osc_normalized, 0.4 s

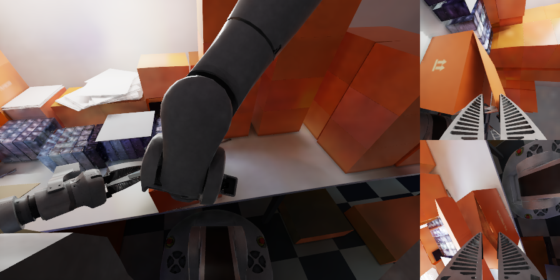R 166 85 231, 49 10 -86, -86 21 -47, 32. L 199 234 245, 61 -73 -31, 19 -24 95, 31. Base. Head 0 44. Camera -116 25 682, 71 0 -70, 0 -100 -1

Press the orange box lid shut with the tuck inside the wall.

[0.058, -0.044, 0.112, 0.165, 0.146, -0.360, 0.69, -0.078, 0.073, -0.100, -0.005, -0.011, 0.001, 0.50, 0.000, 0.000, 0.000, 0.000, 0.000]
